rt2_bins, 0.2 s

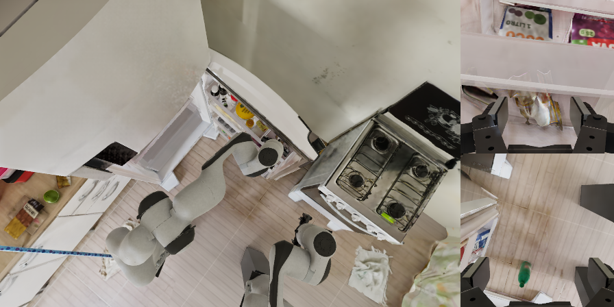R 337 -293 315, 3 1 -100, -100 0 -3, 85. L 679 -98 222, 42 -12 -90, 24 97 -1, 54. Camera 339 8 1475, 17 7 -98, 36 -93 0

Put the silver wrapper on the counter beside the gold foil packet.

0 128 128 128 128 128 128 0 128 128 128 128 129 128 92
